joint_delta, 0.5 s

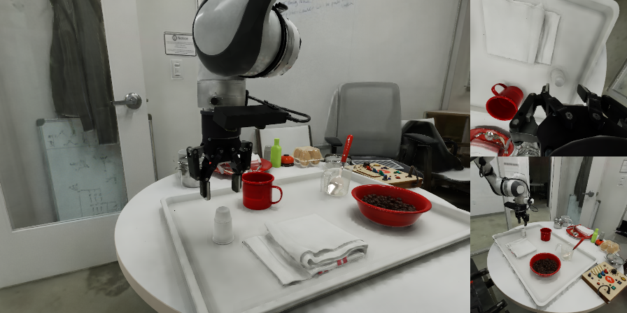R joints 30 31 -3 -108 5 139 17, 563 301 114, -1 3 -100, -13 99 3, 64. Camera 128 500 311, 85 -46 -25, -47 -88 -1

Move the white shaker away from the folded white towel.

R509515492519484491512500
